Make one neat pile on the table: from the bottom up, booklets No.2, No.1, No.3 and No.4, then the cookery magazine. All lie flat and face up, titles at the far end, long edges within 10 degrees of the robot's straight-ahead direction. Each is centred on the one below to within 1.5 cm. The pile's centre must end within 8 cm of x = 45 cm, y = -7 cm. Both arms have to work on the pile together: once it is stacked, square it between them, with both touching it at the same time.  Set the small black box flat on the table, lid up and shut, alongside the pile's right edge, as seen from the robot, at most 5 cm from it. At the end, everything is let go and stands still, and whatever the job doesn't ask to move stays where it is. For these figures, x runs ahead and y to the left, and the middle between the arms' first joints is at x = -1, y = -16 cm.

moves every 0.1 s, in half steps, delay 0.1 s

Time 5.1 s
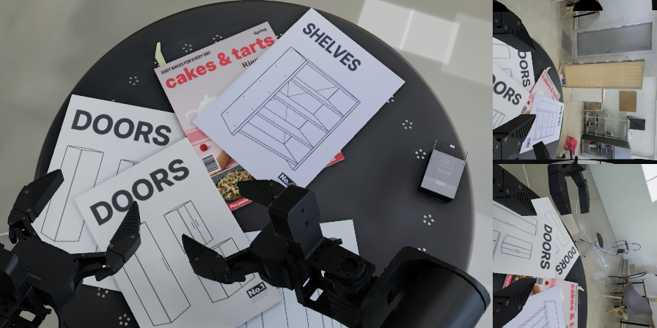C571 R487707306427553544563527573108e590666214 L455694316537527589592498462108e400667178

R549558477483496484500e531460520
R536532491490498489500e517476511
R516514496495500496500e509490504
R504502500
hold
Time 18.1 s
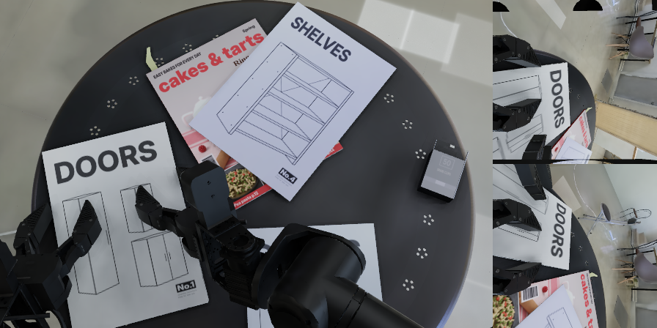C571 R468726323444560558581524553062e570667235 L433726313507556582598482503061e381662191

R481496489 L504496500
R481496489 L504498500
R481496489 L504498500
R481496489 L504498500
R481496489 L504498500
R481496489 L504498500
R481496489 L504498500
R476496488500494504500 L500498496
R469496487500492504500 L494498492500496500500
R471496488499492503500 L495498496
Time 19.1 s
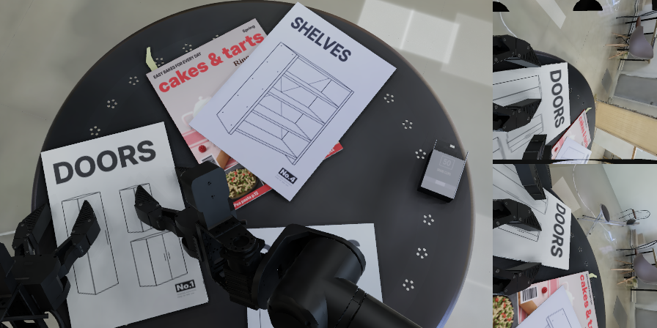C571 R467726323443559557581525554062e570667235 L433726312507556582598482504061e381661191

R478496489 L501498497
R492496497 L494496496
R503496505 L481496494
R510480502 L490480494
R515464499500502500500 L502464495500502500500
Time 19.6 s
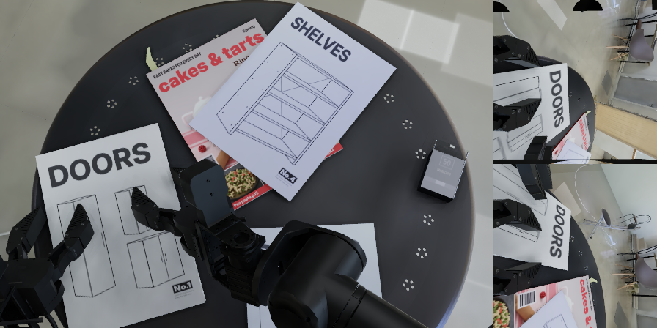C571 R466725322441560555579526556061e571666235 L430726311506557582598482505060e380660190

R531444486497504499500 L536446491498504496500
R549434477496506500500 L554440483494506496500
R580452468495508498500 L583454473491508496500
R596472455494510496500 L598474468491510496500
R609488446491510496500 L617486460489512492500
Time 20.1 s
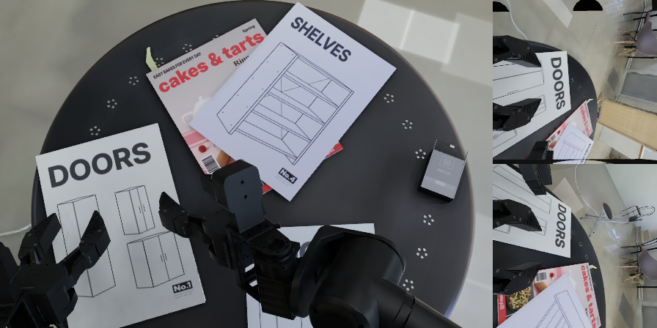C571 R481716316446564555583527550061e583662230 L442717305511562578598481502060e379658191

R611492441489510497500 L619488461487510493500
R618494442489512497500 L624488461486510494500e554562517
R617494440489512497500 L627488462487512493500
R617494442489512497500 L625486463487512493500
R615492443491512496500 L621490460487510493500
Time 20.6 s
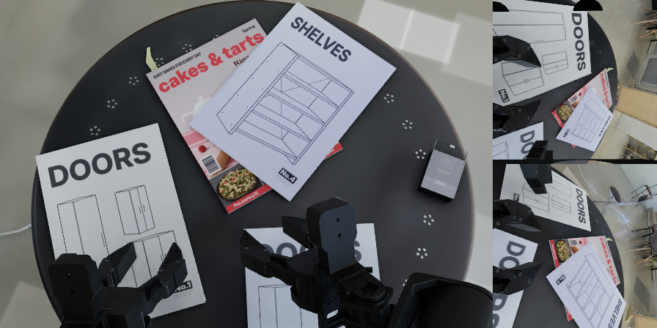C571 R511716301455572552588528538061e603652213 L472717293520572566597477495060e390671195

R617494442491512496500 L622488462488510495500
R616494441489512497500 L623494459487512496500
R604504449489512497500 L609500467488510495500
R588514457492510497500 L591510471489508497500
R558514468495506498500 L564514481492506497500e534518527
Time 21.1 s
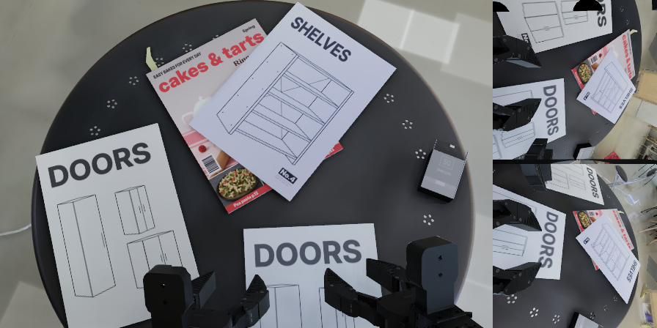C571 R540717287463579549593528525061e615635196 L500718283528579555596473490060e410683200

R541512479497504499500 L545510488496504497500e516512530
R513502491 L519504497
R504500498 L507498501
R495496503 L498496505
R495496503 L498496505
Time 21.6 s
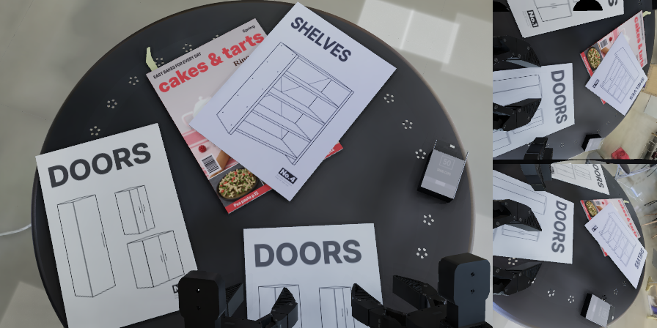C571 R548720282465580548594528522061e617629190 L508720279530580551595472488060e414685203

R495496503 L498496505
R493496504 L498498505
R495496503 L498498505
R495498503
R496498502
R496498502
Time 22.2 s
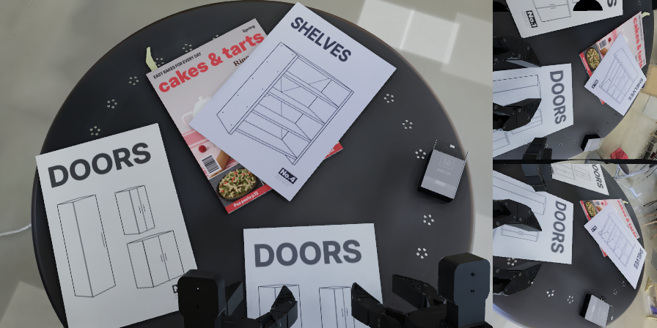C571 R548719283465580548593528522061e617630191 L508720280530580552595472488060e414685203

hold
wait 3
R498522501 L498522501
R497544504 L496544502
R496548497 L495548496
R500534496 L499534494e483500520
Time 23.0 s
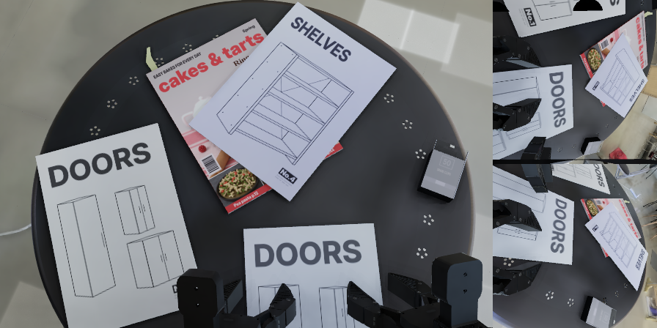C571 R547724284464580549593528523061e616632192 L508724281530580553595472488060e413685204

R495518498 L509516495e491504527
R487508497 L515506499
R483506493 L518504495
R482504491 L516502496
R479498490 L518496495e506506521
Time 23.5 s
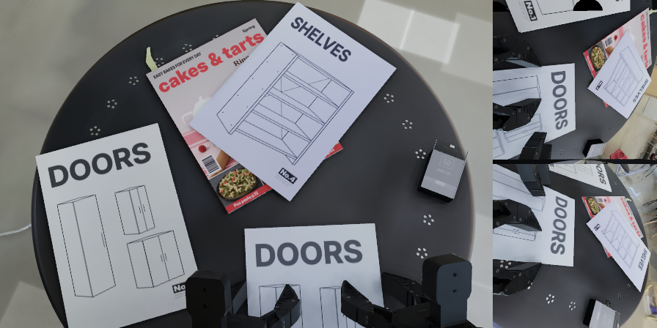C571 R545726284466580550594527522061e615635193 L510727281529580553595472489060e413686207

R476490488 L520490494e505506527
R477456490497496504500 L517456494
R476426492497496504500 L516424492
R479442499 L519438497499502494500
R480476497500496504500 L519472497499502494500
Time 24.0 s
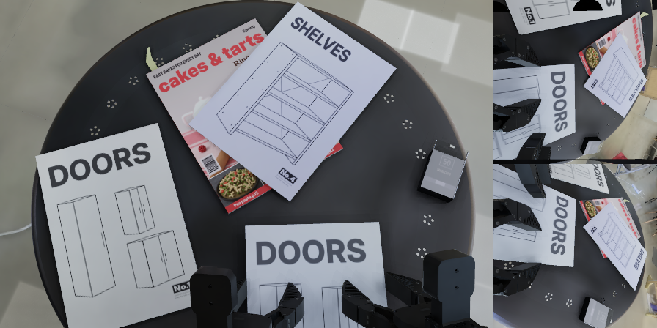C571 R545719284468581549594525521062e616632193 L510719282527581552596475490062e414687211

R478496489498496505500 L516492492
R478498489498496505500 L516494492
R477498490498496505500 L514494493
R477498490496496506500 L514494493
R477498490496496506500 L514494493
R477498490499496507500 L514494493
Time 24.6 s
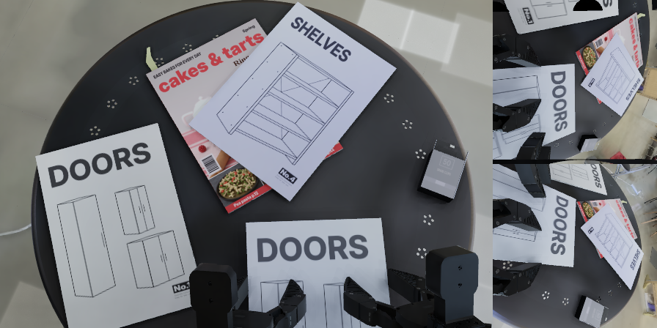C571 R545717284468581549595525521062e617631193 L510718282527581553596474490062e415687211

R478498491499496507500 L514494493
R478498489498498505500 L516494492
R478498489498498505500 L516494492500504496500
R478500489496496506500 L515494490
R478500489496496506500 L515494490497504495500
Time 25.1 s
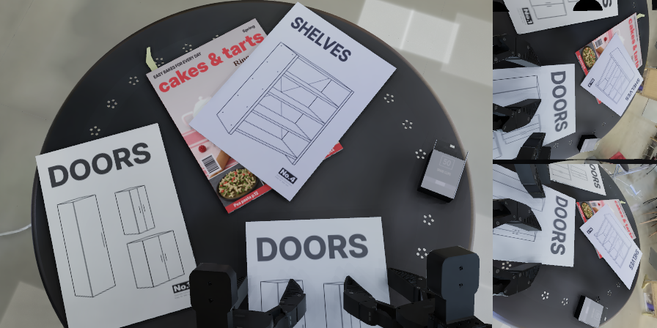C571 R545717285467581549594525521062e617631192 L510718282527581553596475490062e415687211

R478498489498496505500 L515494490497504495500
R478498491498498505500 L516494492
R478498491498498505500 L516494492
R477498490498496505500 L514494493
R462494497498494505500 L499490498500502496500
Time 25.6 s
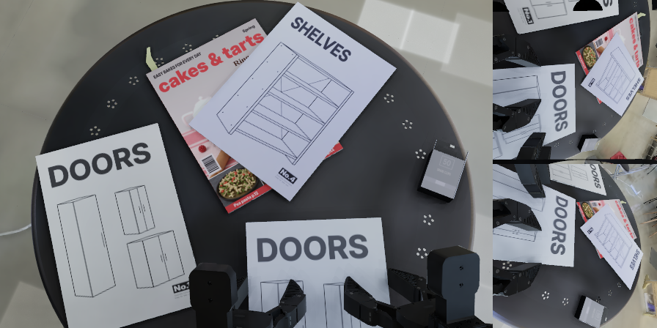C571 R545717285467581549594525521062e616632193 L510718282527581552596474490062e415687211

R446490505498494505500 L483486506500500496500
R422490520497492508500 L461488516498498496500
R408494527497490508500 L447492520498496496500
R392494535500488509500 L430494529501494497500
R383494540498486510500 L422496531500494496500
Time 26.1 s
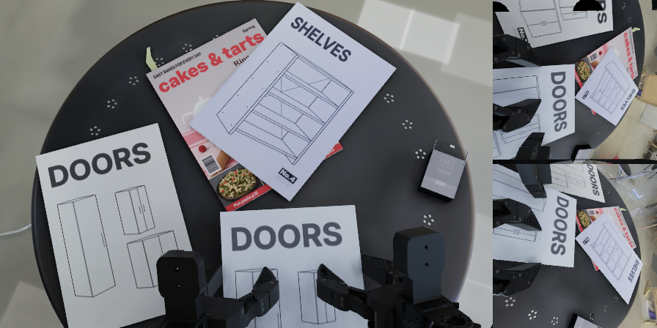C571 R534716290465581548593526525062e612640202 L499717287525581553596474493062e407685211

R379496540497486508500 L416494534498494496500
R377494541497486508500 L414494535499494498500e444470486
R376494539497486508500 L415494537501494497500e447468484
R377496536497486508500 L414494535500494496500
R376496534497486508500 L414494535501494497500
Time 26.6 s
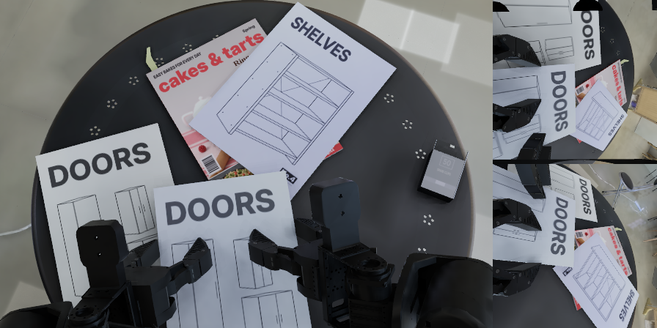C571 R510716303460580544590528532062e599652222 L475717297521581555597474500062e391677210

R378496533497486508500 L414494535499494498500
R378496533497486508500 L416496534499492498500
R379494535497484508500 L415496537501492497500
R378496533496484506500 L415498537501494497500
R376494534496486506500 L415498537499494498500
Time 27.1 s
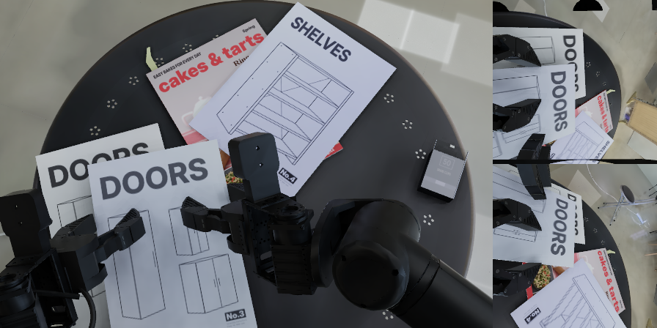C571 R485716316454579540587530540062e581656239 L451717307517581556596475508062e378666208

R389514525496486506500 L428518530499494498500
R406532519496488506500 L443534525
R430536504496490506500 L463538512498498496500
R447528498498492505500 L476532506
R470520493497496504500 L496522500
